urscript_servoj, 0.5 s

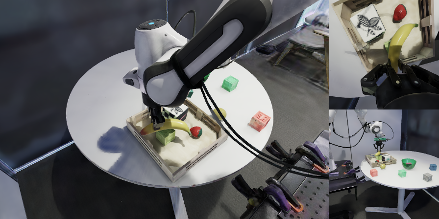R joints 20 34 3 -108 -2 142 -46, 584 242 104, -1 0 -100, -95 32 0, 30. Camera 232 480 607, 55 -44 -71, -61 -79 1
servoj([0.3490, 0.5852, 0.0464, -1.8892, -0.0294, 2.4769, -0.8092])
rq_move(169)

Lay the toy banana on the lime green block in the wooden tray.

servoj([0.3475, 0.6176, 0.0454, -1.8611, -0.0294, 2.4897, -0.8104])
rq_move(254)
